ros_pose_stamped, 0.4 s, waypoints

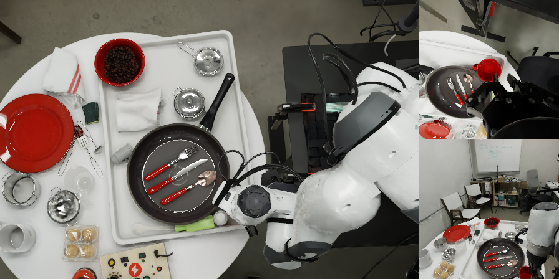R 343 166 142, 0 1 -100, -22 97 1, 33. Camera 444 244 1497, -2 -22 -98, -100 8 0
pose: {position: {x: 0.3432, y: 0.1656, z: 0.1422}, orientation: {x: 0.113, y: -0.994, z: -0.004, w: 0.001}}
gripper: {position: 0.0328}

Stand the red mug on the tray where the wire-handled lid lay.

pose: {position: {x: 0.3423, y: 0.1682, z: 0.0629}, orientation: {x: 0.114, y: -0.993, z: 0.000, w: -0.001}}
gripper: {position: 0.0333}
